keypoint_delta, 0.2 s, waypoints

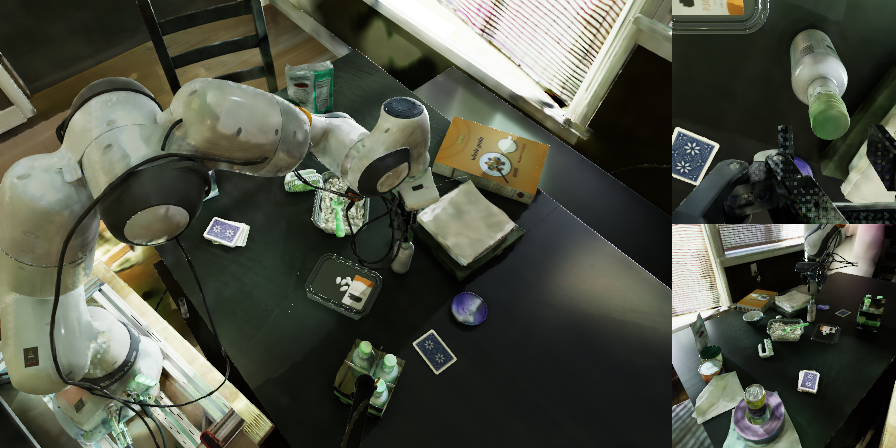R 159 894 547, 15 98 -10, 45 2 89, 48. Camera 1086, 0 85 53, 100 0 0

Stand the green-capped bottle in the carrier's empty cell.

R503522500502502499507499506
